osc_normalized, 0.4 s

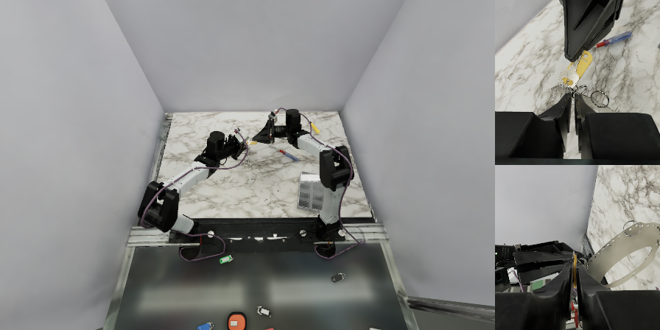R 407 3 205, 14 97 -18, 11 -20 -97, 3. L 366 56 195, 60 -74 -29, -80 -59 -13, 3. Camera -169 50 952, 50 -1 -87, -1 -100 0

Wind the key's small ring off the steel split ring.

[-0.009, -0.010, 0.002, 0.000, 0.000, 0.000, 1.00, 0.005, 0.002, -0.001, 0.000, 0.000, 0.000, 1.00]
